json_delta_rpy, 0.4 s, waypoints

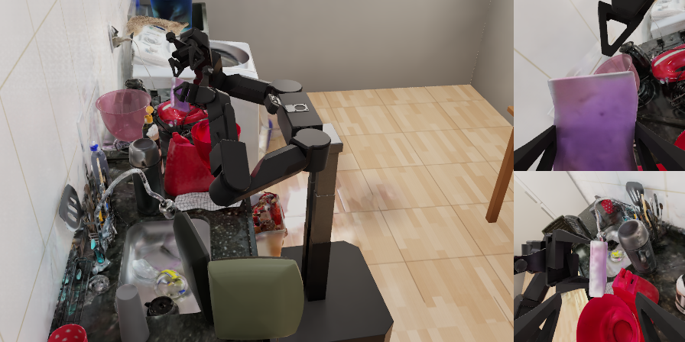R 509 -93 531, 24 89 -38, 75 -42 -51, 74. L 520 -2 486, 63 -75 -20, -70 -43 -57, 71. Base. Camera 546 1699 1317, -14 -81 -56, -99 16 0

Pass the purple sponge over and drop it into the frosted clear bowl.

{"right": {"position": {"x": -0.2, "y": -0.2, "z": -0.1}}, "left": {"position": {"x": 1.1, "y": 0.4, "z": 1.0}, "rotation": {"roll": 0.0, "pitch": 0.0, "yaw": 0.2}, "grip": 0.54}}
